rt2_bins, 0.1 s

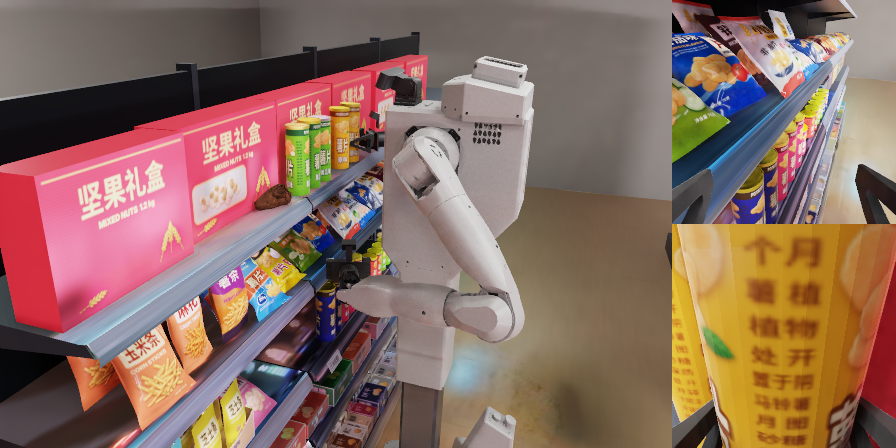R 386 -302 688, 80 60 0, 60 -80 1, 69. L 248 81 393, 38 -93 -1, -93 -38 1, 89. Camera -360 1677 1139, 35 -87 -34, -93 -38 0

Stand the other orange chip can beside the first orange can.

0 129 128 126 127 128 127 78 128 128 128 128 128 128 0
